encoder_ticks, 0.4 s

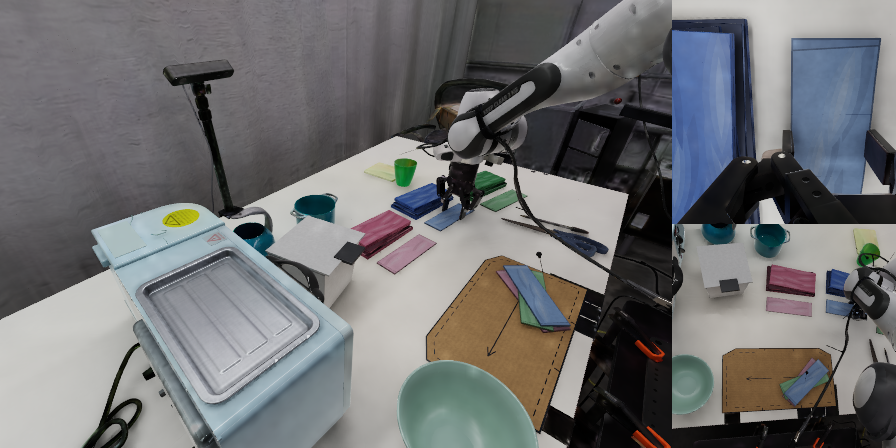R joints -20 46 -6 -91 7 136 -109, 634 -286 12, 0 0 -100, -99 17 0, 55. Camera 347 580 523, 55 -63 -55, -76 -65 0
1826,2569,1985,1017,2125,3600,812,55

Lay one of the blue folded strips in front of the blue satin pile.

1825,2569,1986,1017,2125,3601,812,21
